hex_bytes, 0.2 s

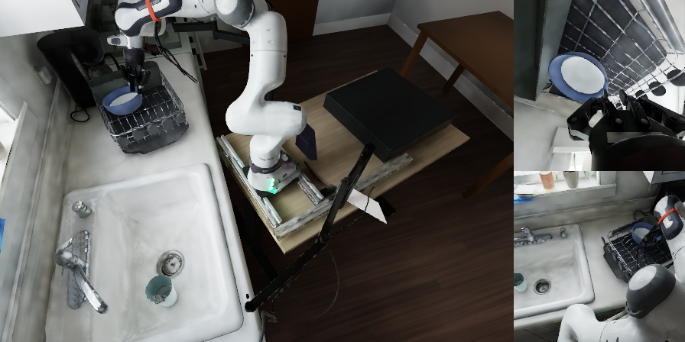R -505 746 925, -16 89 -43, 91 -3 -40, 34. Camera 922, 0 82 57, 100 0 0

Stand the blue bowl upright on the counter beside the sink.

7FF7FE7FB8008008009C2
